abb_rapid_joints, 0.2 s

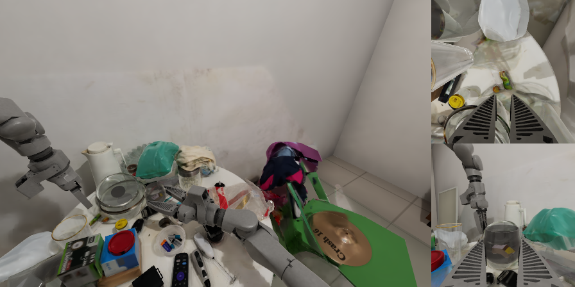R joints -40 -11 -37 -82 15 6 34, 506 243 152, 37 93 0, 93 -37 0, 69. L joints -76 62 157 -74 116 -37 48, 506 523 113, 12 -10 -99, 59 81 -1, 29. Base. Camera 42 23 642, 87 0 -50, 0 -100 -1
T_ROB_R: MoveAbsJ [-40.4,-11.1,-37.5,-82.4,14.8,6.4,33.6], vmax, fine, tool0;
T_ROB_R: g_MoveTo 69.2;
T_ROB_L: MoveAbsJ [-75.6,62.4,156.9,-73.6,116.2,-36.7,47.5], vmax, fine, tool0;
T_ROB_L: g_MoveTo 29.2;
Set_base [0.0,0.0,0.0];

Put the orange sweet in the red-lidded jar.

T_ROB_R: g_MoveTo 28.4;
T_ROB_L: MoveAbsJ [-72.7,66.3,157.1,-73.7,119.0,-25.7,46.9], vmax, fine, tool0;
T_ROB_L: g_MoveTo 30.3;
